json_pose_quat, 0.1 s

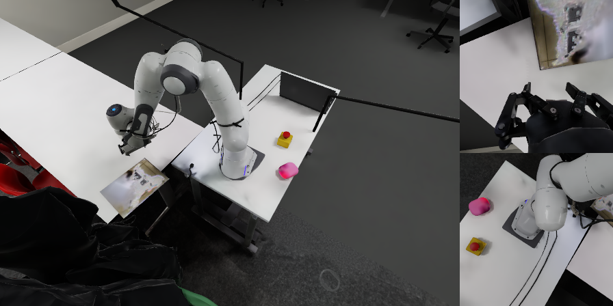R 499 223 57, 13 -6 -99, 33 94 -1, 88. Camera -336 568 1052, 32 -50 -81, -84 -54 0
{"arm": {"position": [0.499, 0.223, 0.057], "rotation": [0.072, 0.168, 0.983, -0.017], "gripper": 0.088}}

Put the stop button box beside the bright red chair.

{"arm": {"position": [0.486, 0.185, 0.082], "rotation": [0.070, 0.195, 0.978, -0.005]}}
